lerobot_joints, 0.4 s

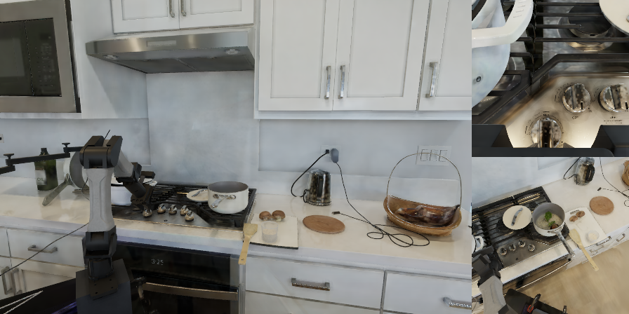R joints 63 98 57 -6 13 12, 218 355 49, 51 49 -71, 70 -71 2, 31. Camera -25 -814 497, 54 83 -17, 84 -54 1
{"j1.pos": 62.6, "j2.pos": 97.8, "j3.pos": 57.5, "j4.pos": -6.5, "j5.pos": 13.3, "j6.pos": 12.4, "grip.pos": 42}

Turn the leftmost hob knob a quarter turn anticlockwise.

{"j1.pos": 62.4, "j2.pos": 100.4, "j3.pos": 59.3, "j4.pos": -4.0, "j5.pos": 12.5, "j6.pos": 11.4, "grip.pos": 0}
